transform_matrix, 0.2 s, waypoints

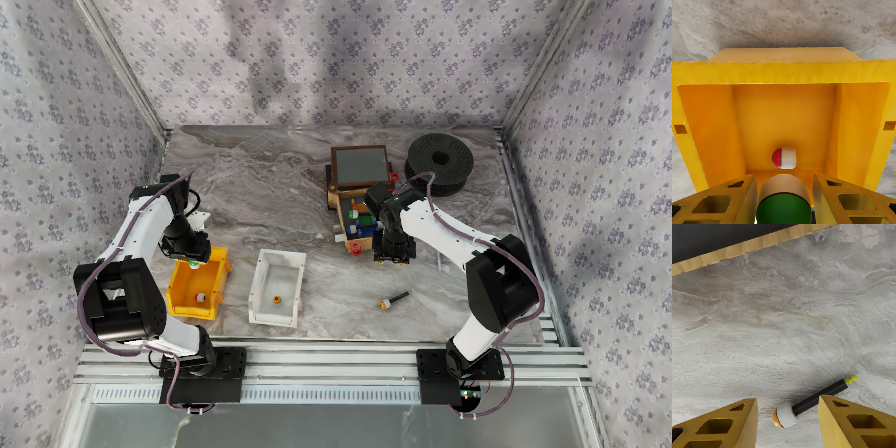R 239 -146 91, -3 -1 -100, -9 -100 1, 29. L 229 341 110, -10 2 -100, -10 -99 -1, 25. Camera -138 -15 952, 49 1 -87, 1 -100 0
right matrix: 0.996 -0.087 -0.031 0.239 -0.087 -0.996 -0.010 -0.146 -0.030 0.013 -0.999 0.091; gripper: 0.029
left matrix: 0.990 -0.101 -0.097 0.229 -0.100 -0.995 0.015 0.341 -0.098 -0.005 -0.995 0.110; gripper: 0.025

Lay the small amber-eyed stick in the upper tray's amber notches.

right matrix: 0.934 -0.358 0.011 0.226 -0.358 -0.934 0.001 -0.151 0.010 -0.005 -1.000 0.094; gripper: 0.030
left matrix: 0.994 -0.091 -0.065 0.234 -0.090 -0.996 0.013 0.342 -0.066 -0.007 -0.998 0.117; gripper: 0.015
